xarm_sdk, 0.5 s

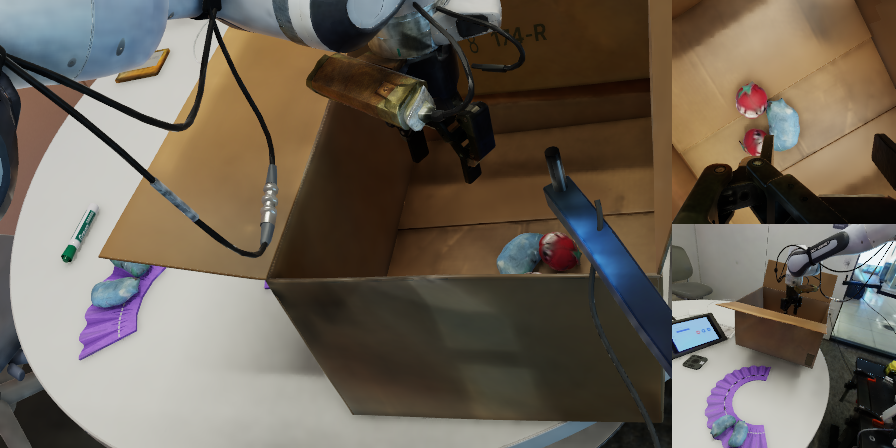R 637 -200 206, -10 6 -99, 44 90 1, 75. Camera -4 -561 871, 56 48 -67, 31 -88 -36
arm.set_servo_cartesian([636.8, -199.5, 205.6, 179.5, -6.8, 154.0])
arm.set_gripper_position(723)

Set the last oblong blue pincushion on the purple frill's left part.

arm.set_servo_cartesian([649.9, -225.4, 125.4, 179.9, -5.7, 154.3])
arm.set_gripper_position(718)
